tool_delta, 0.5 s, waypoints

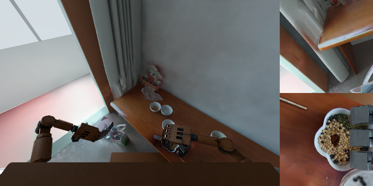R 259 766 174, 41 86 -31, 16 -40 -90, 52, tips -133 -49 134, -150 -108 130, -129 -137 126, -105 -163 118. L -394 768 357, -31 26 91, 95 1 32, 121, tips -131 38 143, -216 178 107, -191 209 105, -162 233 93. Base. Camera 880, 0 73 68, 100 0 0

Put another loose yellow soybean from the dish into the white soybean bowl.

R497337384484470523499t500500500i500500500r500500499 L500500500t500499500i501500501m501499501r501499501 B500500500
